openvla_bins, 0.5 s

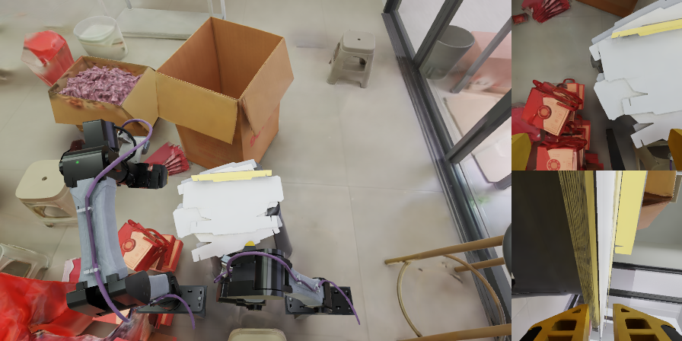R -19 264 944, 1 -76 66, -7 -65 -75, 12. L -308 16 738, 4 11 99, 100 5 -5, 92. Camera 1435, -1 -54 -84

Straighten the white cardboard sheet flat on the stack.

129 131 126 127 127 128 43 128 128 128 128 128 128 255
